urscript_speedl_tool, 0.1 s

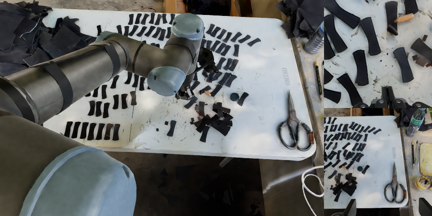R 373 340 210, 3 87 49, 100 0 -6, 88. L 59 719 396, 0 100 -4, 50 -3 -87, 5. Camera 753, 0 90 44, 100 0 0

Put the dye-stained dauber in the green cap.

speedl(in_tool([0.000, 0.000, 0.000, 0.00, 0.00, 0.00]), a=5) # right
rq_move(0) # right
speedl(in_tool([0.000, 0.000, 0.000, 0.00, 0.00, 0.00]), a=5) # left
rq_move(254) # left
